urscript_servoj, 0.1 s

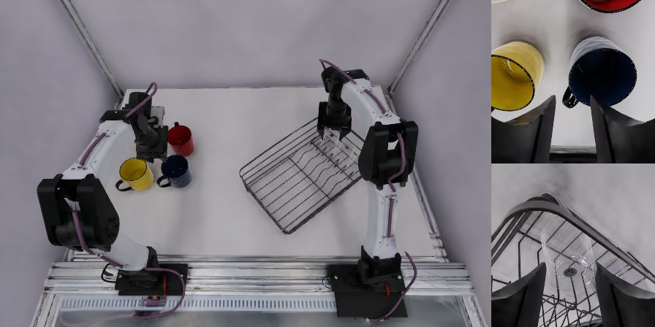R joints 8 132 119 -70 11 18, 444 -257 91, 16 -15 -98, -18 -98 12, 52. L joints -1 92 74 -52 -2 -1, 332 307 133, 34 2 -94, 2 -100 -1, 36. Camera -113 13 858, 50 3 -86, 1 -100 -3
servoj([0.1414, 2.2979, 2.0829, -1.2275, 0.1838, 0.3090]) # right
rq_move(102) # right
servoj([-0.0093, 1.6066, 1.2881, -0.9012, -0.0263, -0.0154]) # left
rq_move(147) # left

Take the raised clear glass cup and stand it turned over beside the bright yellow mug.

rq_move(222) # right
servoj([0.0189, 1.5116, 1.2463, -0.8976, 0.1478, -0.0899]) # left
rq_move(134) # left
